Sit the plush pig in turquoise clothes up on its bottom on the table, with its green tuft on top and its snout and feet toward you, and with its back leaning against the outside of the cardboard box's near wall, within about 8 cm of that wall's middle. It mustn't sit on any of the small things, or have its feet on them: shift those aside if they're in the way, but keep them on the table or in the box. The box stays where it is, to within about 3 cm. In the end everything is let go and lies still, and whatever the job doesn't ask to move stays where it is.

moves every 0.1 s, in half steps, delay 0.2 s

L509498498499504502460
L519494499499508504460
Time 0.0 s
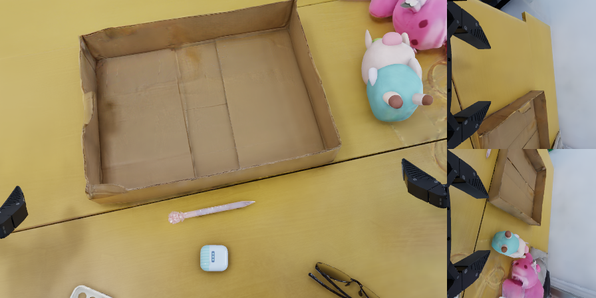C564 R576657329463556574589498546108e596648204 L401665315501559581600500499108e442658202

L540488497497516510460
L555484495494522513460e457488469
L566484493494526515460e448484469
L569486490495528517468
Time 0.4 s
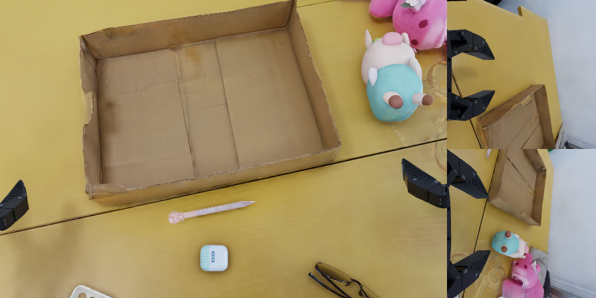C564 R576657329463556574589498546108e596648204 L408663314506561579599505488061e438657199

L556492493497522512481
L554494494495522511492
L564494493494526515500
L554494494497520512500
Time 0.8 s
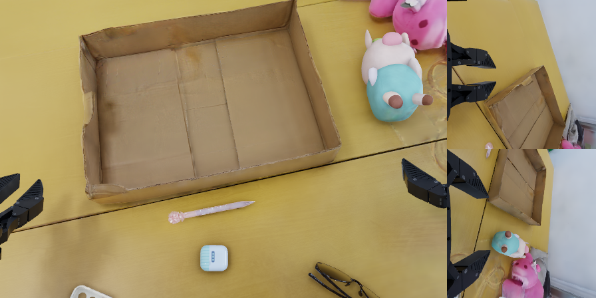C564 R576657329463556574589498546108e596648204 L420661313514565575595514471029e430654195

L555498495497520512500
L564502493494526515500
L554500494495522511500
L553500496497520512500
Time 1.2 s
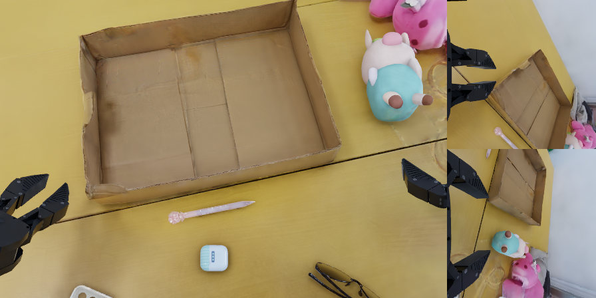C564 R576657329463556574589498546108e596648204 L432661311519569570587521455028e424652195

L564504493496526515500
L554502494497522512500
L554504494497522512500
L564506493494526515500
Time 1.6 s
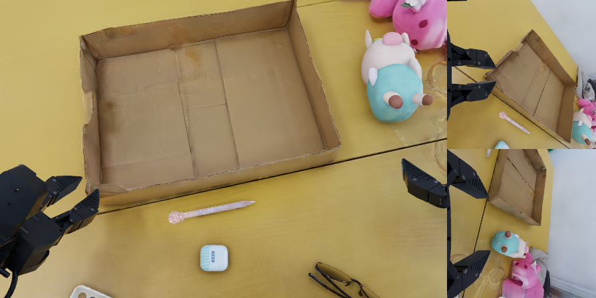C564 R576657329463556574589498546108e596648204 L443661310523572565577527442028e417648198

L554504494495520511500
L553506496497522512500e492494531
L564512493496526515500e491492539
L554512494495520511500
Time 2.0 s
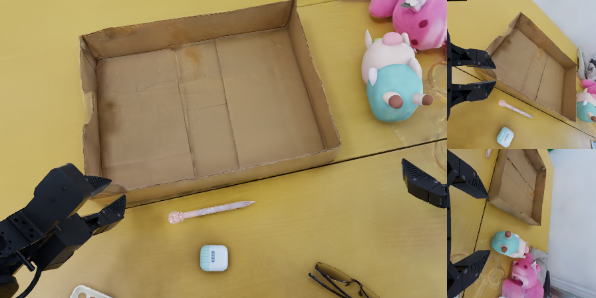C564 R576657329463556574589498546108e596648204 L454662309526577558564531430028e412645204

L552514493495522511500
L559518496496526513500
L551514495497520512500
L549518495494520513500
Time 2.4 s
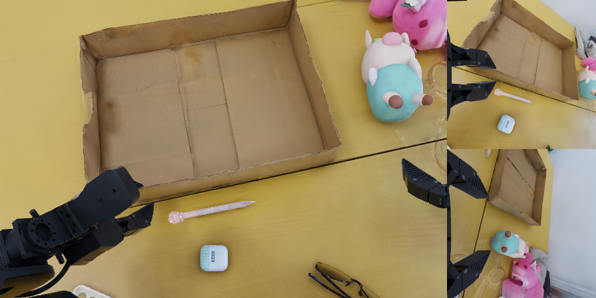C564 R576657329463556574589498546108e596648204 L467666307529581551548534419028e411643212

L554522494494522513500
L551522495497520512500e518504534
L530512498498512506500e517508515
L524512496496510505500
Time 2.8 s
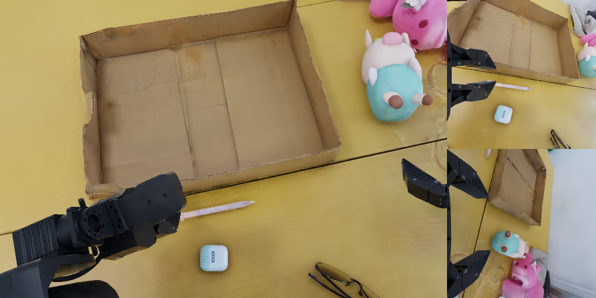C564 R576657329463556574589498546108e596648204 L475669306528585545535535413028e411641220

L523512498498510506500
L528512497498510506500
L521510500498508506500
L517506498499508504500
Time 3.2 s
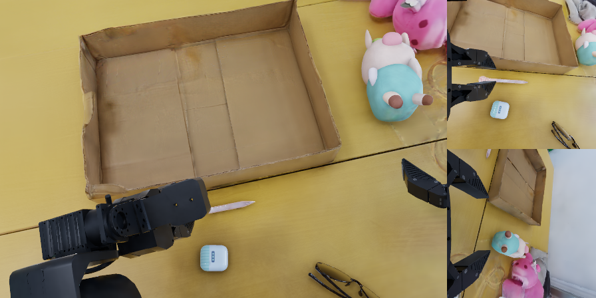C564 R576657329463556574589498546108e596648204 L481672306528587541526535410028e414642224

L511506499499506502500
L511506499499504502500
L513506499499504502500
L515506500499506504500
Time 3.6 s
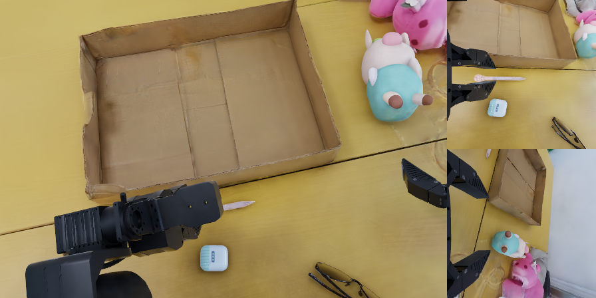C564 R576657329463556574589498546108e596648204 L484673305528588540521535409028e415642226

L513506499499504504500
L506502500
hold
hold
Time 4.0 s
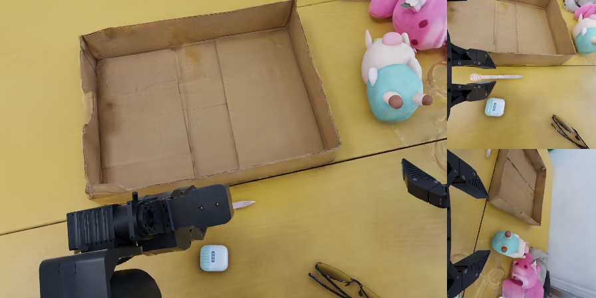C564 R576657329463556574589498546108e596648204 L486674305527588538518534408028e416642228

hold
L505508504
L511518507
L517534513
L520548516
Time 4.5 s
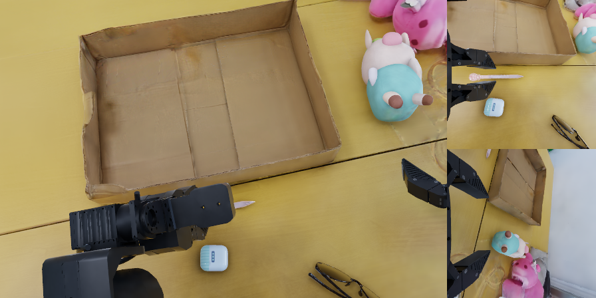C564 R576657329463556574589498546108e596648204 L487675306527588539518535408028e417643228

L514534508
L509528507
L511530513
L507522506
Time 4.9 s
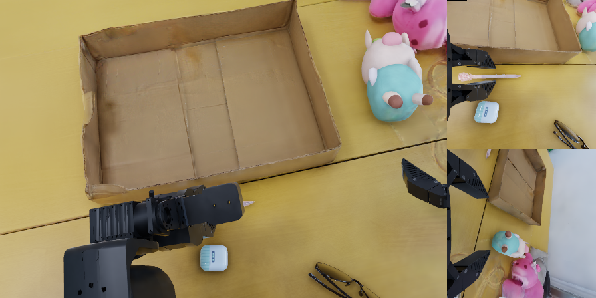C564 R576657329463556574589498546108e596648204 L490682309527588539518535408028e420645227

L502508501498500499472
L502502501500502500472
L502500501500502500482
L500500500500500500492
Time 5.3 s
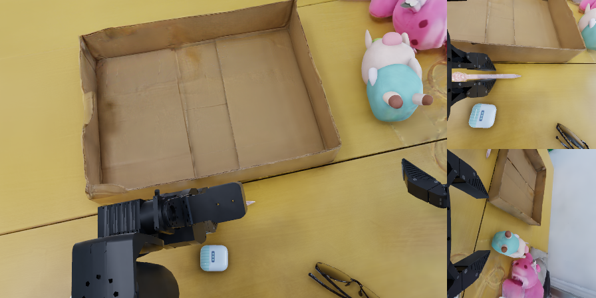C564 R576657329463556574589498546108e596648204 L491685310527588538518534408009e421646227

L500500500500500500492
L500500500500500500492
L500484500
L500470500
L501460502
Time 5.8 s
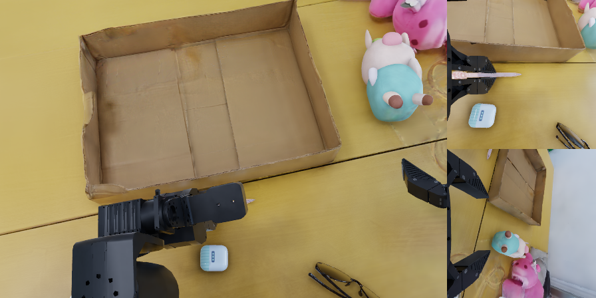C564 R576657329463556574589498546108e596648204 L491685309527589537518534407009e421645228

L501462502
L501476502
L502492501
hold
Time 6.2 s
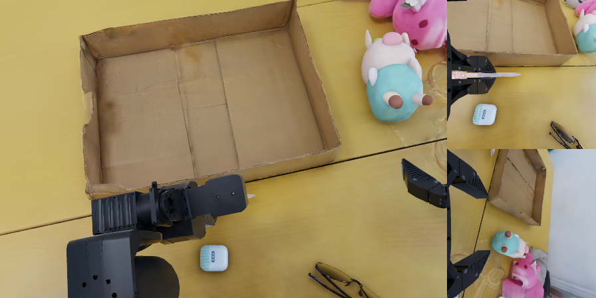C564 R576657329463556574589498546108e596648204 L491678310527588538518534408009e420644231

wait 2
L489498495
L476500489
L453500481
L441500473
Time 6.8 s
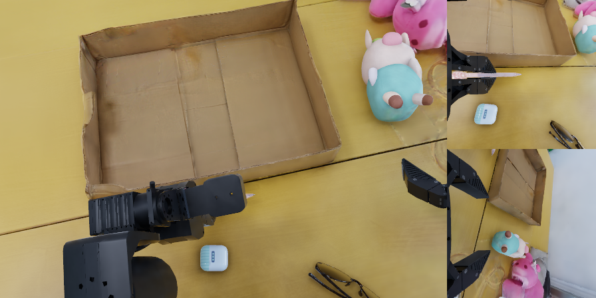C564 R576657329463556574589498546108e596648204 L489678309527588538517534408009e418643229

L455498483
L455500481
L450504478
L448506479
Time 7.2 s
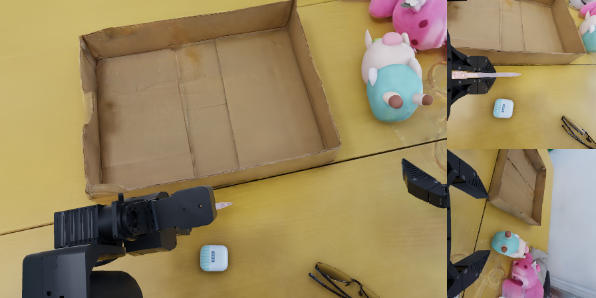C564 R576657329463556574589498546108e596648204 L479678304528588538517534408009e411641221

L472502488
L477508492
L480514490
L476514489
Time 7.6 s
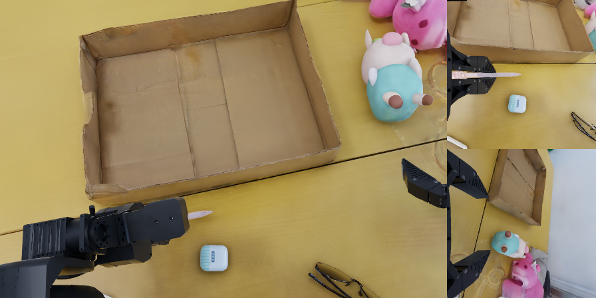C564 R576657329463556574589498546108e596648204 L472679302527588538517534408009e407639214

L485510494
L492510498
L497514497
L497516497
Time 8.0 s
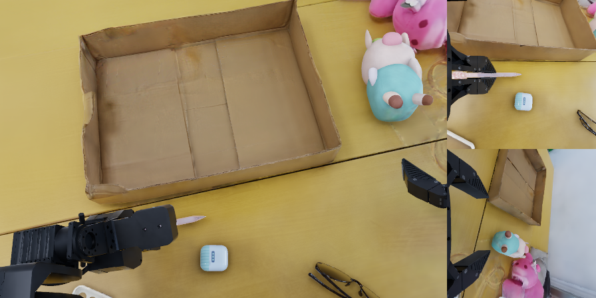C564 R576657329463556574589498546108e596648204 L469681300527588538517534408009e405638210

L496516499
L498510499
L498510499
L498512499
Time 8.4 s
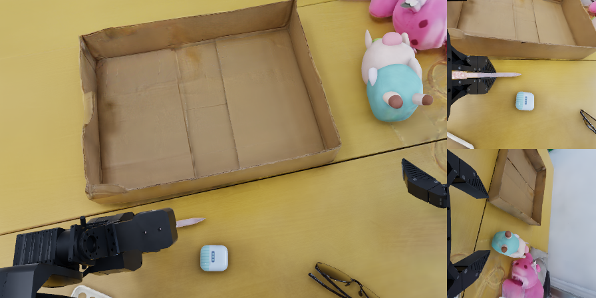C564 R576657329463556574589498546108e596648204 L468683300527588538517534408009e405639209

L498508499500500500520
L500504500500500500520
L500502500500500500516
L500502500500500500506
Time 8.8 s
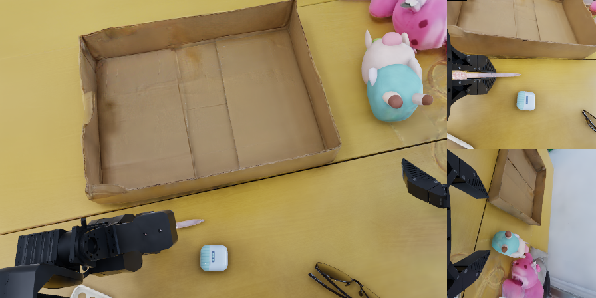C564 R576657329463556574589498546108e596648204 L468685300527588538518534408016e405639208

hold
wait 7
Re526488495
Re553474490
R509502498e563464488
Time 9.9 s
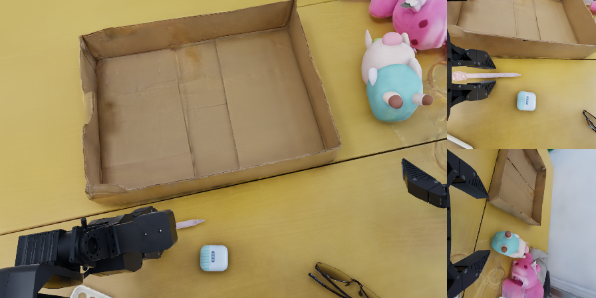C564 R575657329462555574589498546108e598647203 L468685300527588538518535408027e405639208

R507504498e565460489
R510502501e569454490
R514502502e575446492
R512500501e577440492
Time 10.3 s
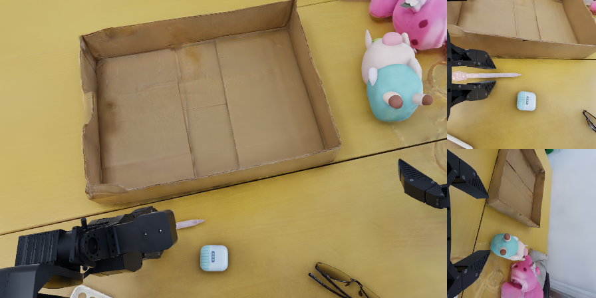C564 R574657328461555574588499547108e608641201 L468685300527588538518535408027e405639208

R507502498e576434494
R504500499e575430498
Re560442502
hold
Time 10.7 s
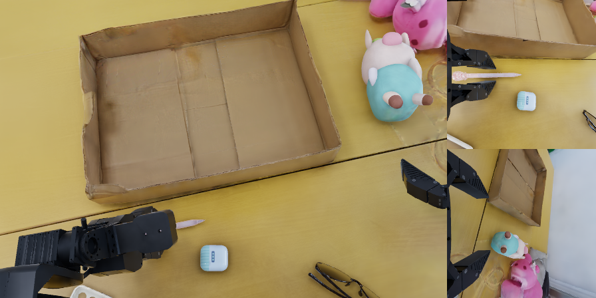C564 R576657329462555574588497547108e618633200 L468685300527588538518535408027e405639208

hold
R499496502
hold
hold
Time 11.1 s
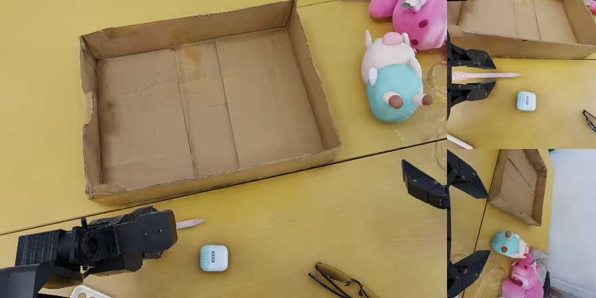C564 R576657328463556574588497547108e622629200 L468685300527588538518535408027e405639208

hold
hold
hold
hold
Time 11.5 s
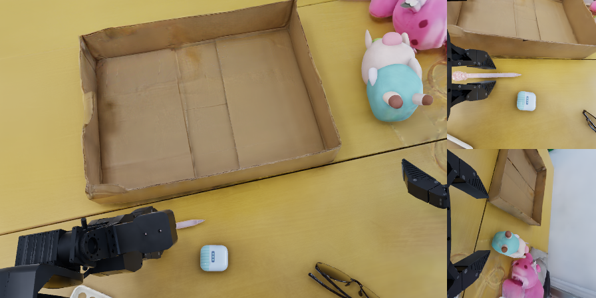C564 R576657329463556574589498546108e624628201 L468685300527588538518535408027e405639208

hold
R501502511496502501500 L495486495
R502502523493506502500 L492474490
R504498547489510503500 L477454485
R502502559482512505500 L469442483
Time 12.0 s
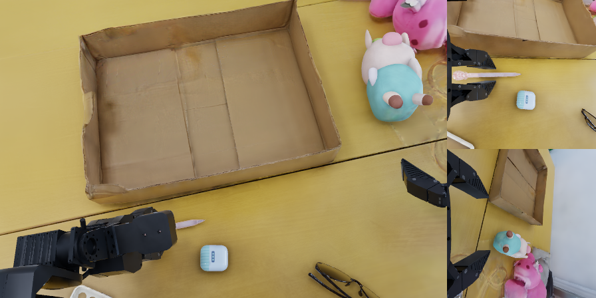C564 R577658330464558573590499544108e624630206 L468683299527588538517534408027e404638208

R500490552491508504500 L474454491
R501490556491508504500 L464464504
R502504561482512505500 L447466510
R501494571483514508500e502490613 L437464518
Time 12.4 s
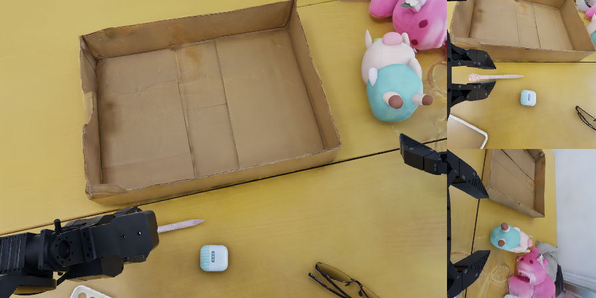C564 R578660339469566568593507536108e623634225 L462674297528588537517534407027e400633206

R498492568485512508500e517466598 L436468522
R508504562482512503500 L431472525
R504504561480512505500 L429474526
R500500546486508505500e520456557 L447482519
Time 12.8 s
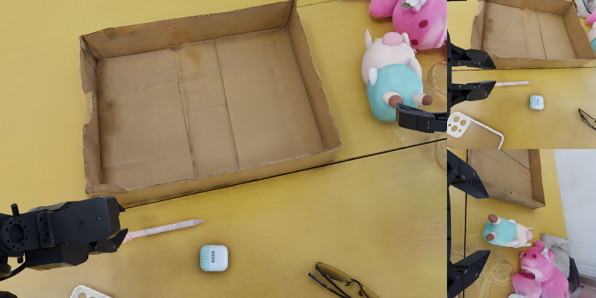C564 R580660353473573562596515524108e623632244 L450667301528588538517534408027e396629204

R502498546489508503500e524446550 L449480519
R507510550483510502500 L440476521
R504506553482512503500 L433472525
R500500544487508503500 L449478519
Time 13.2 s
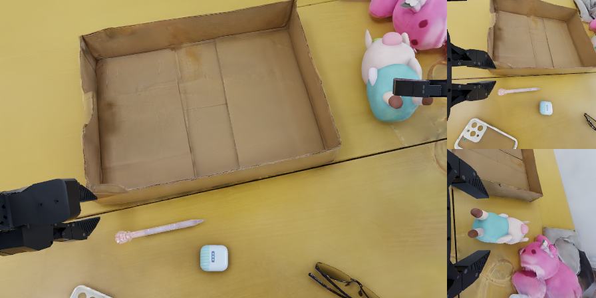C564 R581662362475580555597520515108e624624257 L440664304528588538517534407027e394625204

R500498539489506503500e493466548 L460482516
R501500535489508503500e493468542 L465486513
R504500530491508502500 L468486512
R499500525493504502500 L473488509
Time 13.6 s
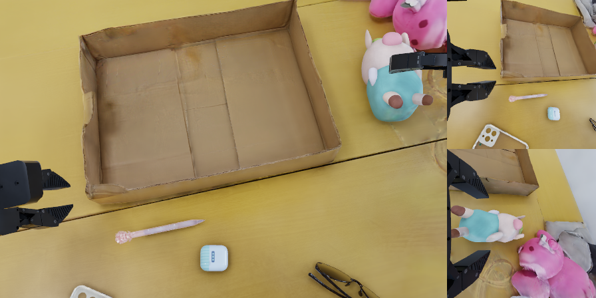C564 R582662371477584549597524506108e622619268 L431660308528588538517534408027e392623205

R497500520496502501500 L477490508
R496500515496502501500 L481492507
R497502512496502501500 L491494504
R497500512496502501500e498482516 L496494501
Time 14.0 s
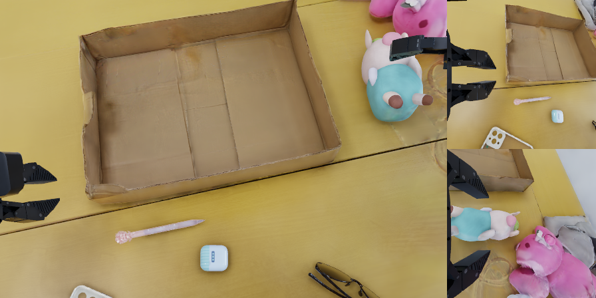C564 R583662375477586546597525502108e619615274 L427659309528588538518534408027e391622205

R496502513496502501500e498480516 L496496499
R500500515496502501500 L498496501
R500500508
R495500503
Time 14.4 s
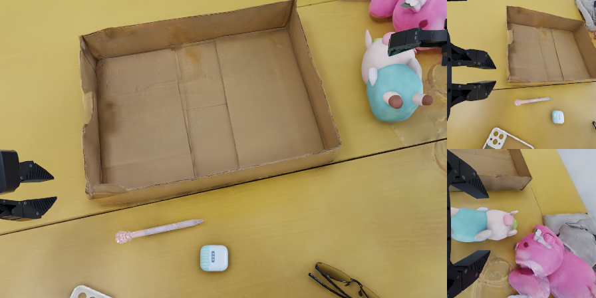C564 R583663377478587544597525499108e618613277 L427659309527588538518534408027e391622206

R494502500
R494500498
R496500499
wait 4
R495510505
R493520509
R489538518
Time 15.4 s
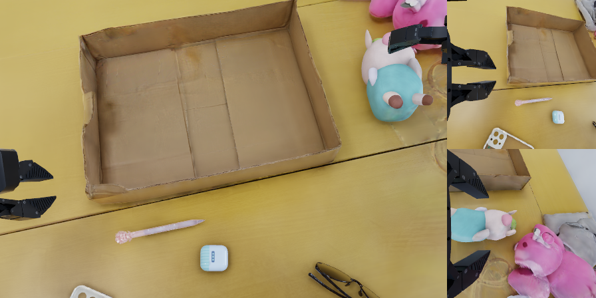C564 R582663378477587544597526499108e617612278 L427658310527588538518535408027e391621206

R487552525
R482560528
R482562528498502501500
R489536518
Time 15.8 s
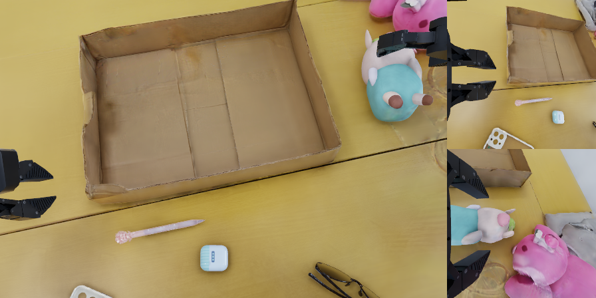C564 R580673383477587544597526499108e613614280 L427658310527588538518534408027e391621206

R489534516
R489544526
R487544517
R490528512499500502500
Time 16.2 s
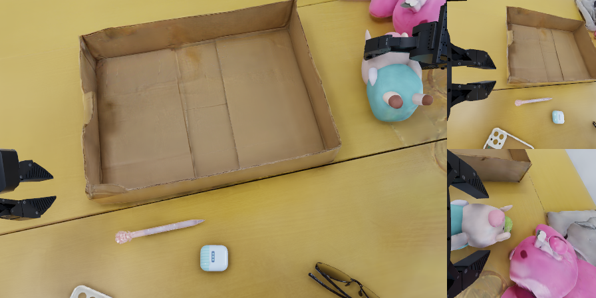C564 R577682387477587543596526499108e608614283 L427658310527588538518534408027e391621206

R497512510499500502465
R501504502500500500465
R502498501500502500470
R502500501500502500483
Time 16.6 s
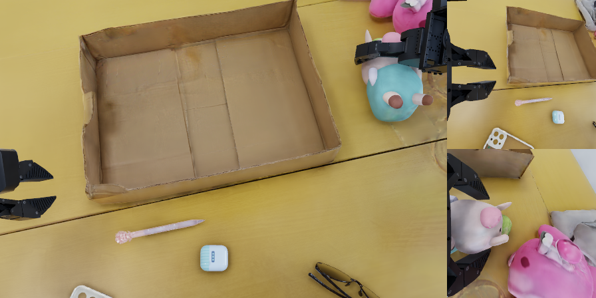C564 R576686389476587543596527499090e605615285 L427658310527588538518534408027e391621206

R502502501500500500489
R502502501500500500490
R502502499500500500490
R502480499
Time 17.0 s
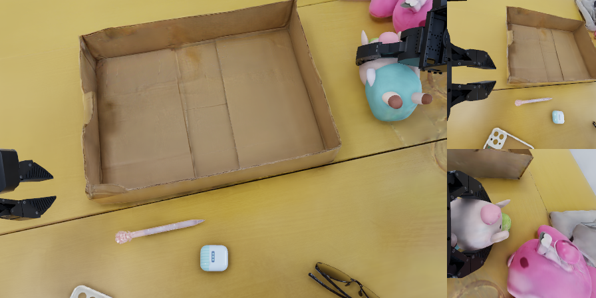C564 R576685389476587543596527499084e606614285 L427658310527588538518534408027e391621206

R502456499
R501440504
R499432510
R498458508
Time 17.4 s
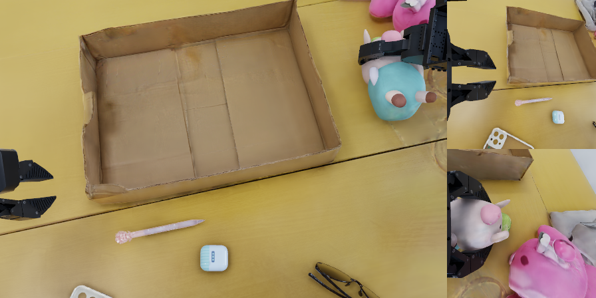C564 R576680388476588542596527498084e606613285 L427658310527588538518534408027e391621206

R498480508
R499494502
R499494502
R499494502
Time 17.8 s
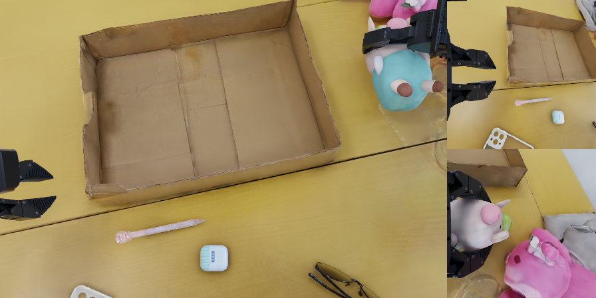C564 R576675389476587543596527499084e607612286 L427658310527588538518534408027e391621206

R501494502
R501496502
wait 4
R494490492502500501490
R485480486506500502490
R471466471514498502490
R462454458518496501490
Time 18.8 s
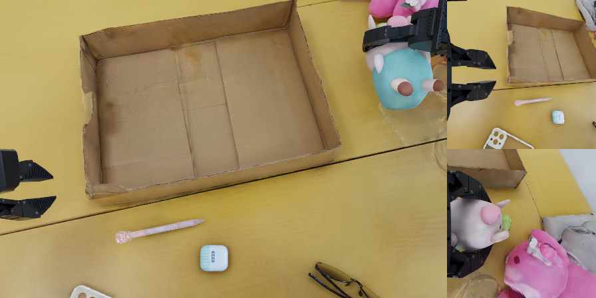C564 R574672388475586545596528499084e609614283 L427658310527588538518534408027e391621206

R449446443524494503490
R439438434528492504490
R445454435524492503490
R453468444520494503490
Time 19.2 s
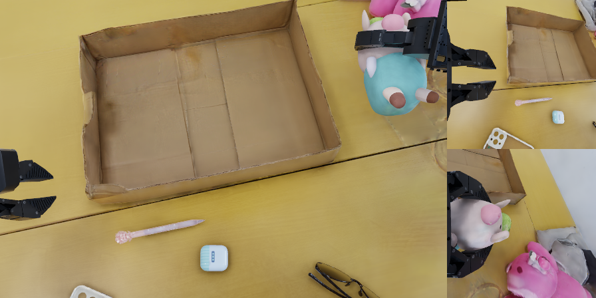C564 R564659379472576559595529508084e616621272 L427658310527588538518534408027e391621206

R458472449518496503490
R470482465512496501490
R466484464514496502490
R460476458520496503490
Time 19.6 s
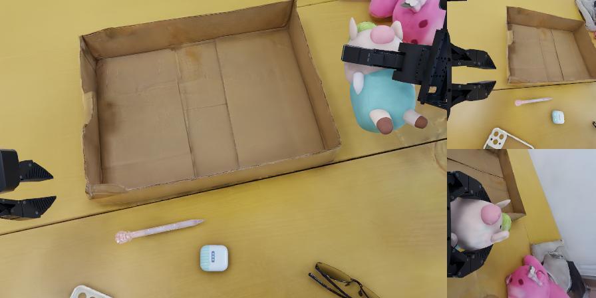C564 R556653370469568566594530514084e619627262 L427658310527588538518534408027e391621206

R446478446520494503490
R465488461512496503490e492528462
R463490461513496504490
R458482455520496503490
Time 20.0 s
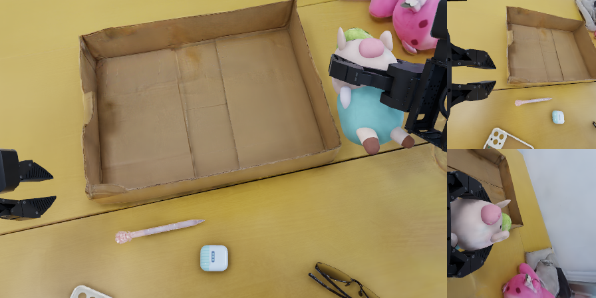C564 R548647361465558574593529522083e619633252 L427658310527588538518534408027e391621206

R444486441519494505490
R464492459513496504490
R458498455513494504490
R453492452520496503490
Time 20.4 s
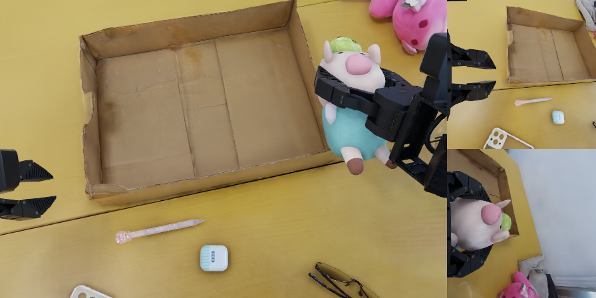C564 R540643353462546580592527528083e618638242 L427658310527588538518534408027e391621206

R440498438519492505490
R457502453512494503490
R459508453512496503490
R452500449519496505490
